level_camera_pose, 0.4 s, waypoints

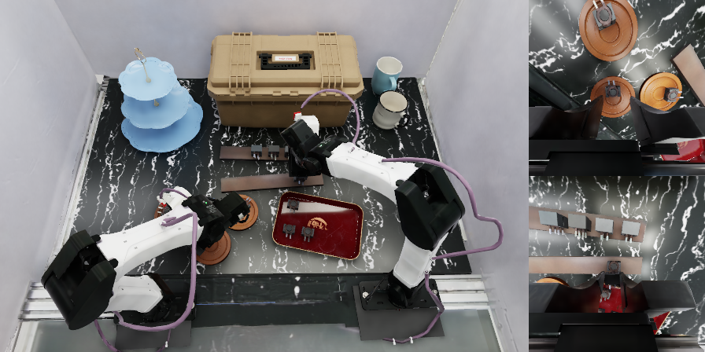R 105 873 516, -6 83 56, 100 1 10, 31. L -156 887 328, -37 84 40, 65 -8 76, 54. Camera 946, 0 87 49, 100 0 0
R526718379494583556600501510031 L461722332463584540565492576054

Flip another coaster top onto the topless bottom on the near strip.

R526718379494583555600501509020 L460722331461583540565494576055
